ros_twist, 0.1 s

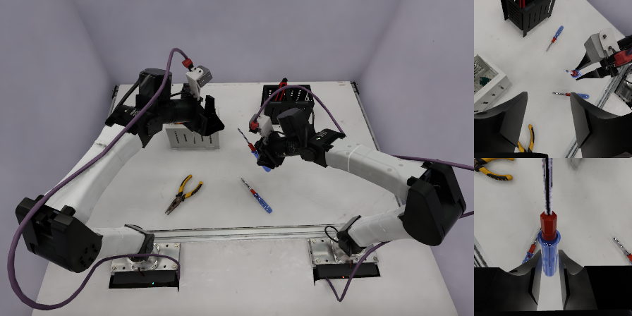R 260 -58 154, 35 64 -68, 87 -50 -3, 22. L 301 87 302, 47 -77 -43, -75 -61 25, 59. Camera -172 47 858, 53 -3 -85, -3 -100 2

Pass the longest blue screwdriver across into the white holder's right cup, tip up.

right_twist: {linear: {x: 0.011, y: 0.055, z: 0.024}, angular: {x: 0.33, y: -0.18, z: 0.01}}
right_gripper: {position: 0.000}
left_twist: {linear: {x: -0.016, y: -0.015, z: 0.004}, angular: {x: -0.10, y: -0.07, z: -0.29}}
left_gripper: {position: 0.059}
